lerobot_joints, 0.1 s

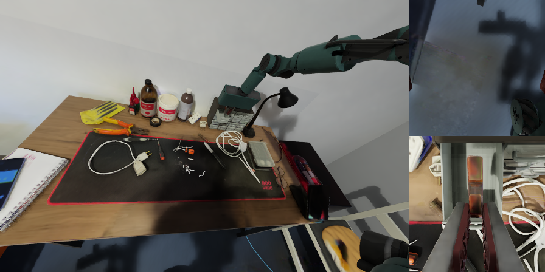R joints 67 84 76 62 10 43 0, 794 -430 183, 29 -9 -95, -29 -96 0, 7. L joints -82 -89 105 -102 18 46 -23, 393 407 -329, 29 0 -96, 2 -100 0, 86. Base. Head -28 52. Camera 389 -21 558, 54 -44 -72, -37 -89 27
{"right_j1.pos": 66.7, "right_j2.pos": 84.3, "right_j3.pos": 76.0, "right_j4.pos": 62.4, "right_j5.pos": 9.9, "right_j6.pos": 42.9, "right_j7.pos": -0.3, "right_grip.pos": 8, "left_j1.pos": -82.0, "left_j2.pos": -89.4, "left_j3.pos": 105.3, "left_j4.pos": -102.4, "left_j5.pos": 18.2, "left_j6.pos": 45.5, "left_j7.pos": -22.5, "left_grip.pos": 100, "forward.pos": 0.0, "left.pos": 0.0, "turn_left.pos": 0.0, "pan.pos": -27.9, "tilt.pos": 52.0}

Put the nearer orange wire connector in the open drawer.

{"right_j1.pos": 62.7, "right_j2.pos": 83.3, "right_j3.pos": 75.7, "right_j4.pos": 54.9, "right_j5.pos": 10.4, "right_j6.pos": 50.3, "right_j7.pos": -0.2, "right_grip.pos": 0, "left_j1.pos": -82.0, "left_j2.pos": -89.4, "left_j3.pos": 105.3, "left_j4.pos": -102.4, "left_j5.pos": 18.2, "left_j6.pos": 45.5, "left_j7.pos": -22.5, "left_grip.pos": 100, "forward.pos": 0.0, "left.pos": 0.0, "turn_left.pos": 0.0, "pan.pos": -27.9, "tilt.pos": 51.9}
